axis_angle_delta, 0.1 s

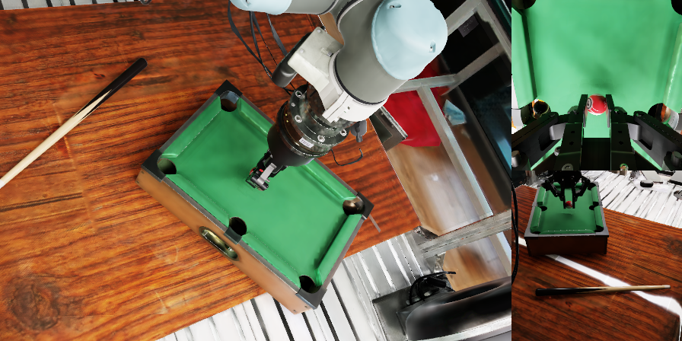R 604 42 93, 0 0 -100, -56 83 0, 25. Camera 794 -357 762, -25 50 -83, 37 84 39

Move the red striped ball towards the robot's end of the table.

position: 0.0 0.0 0.6; rotation: -0.16 -0.99 0.02 0.3; gripper: 0.0
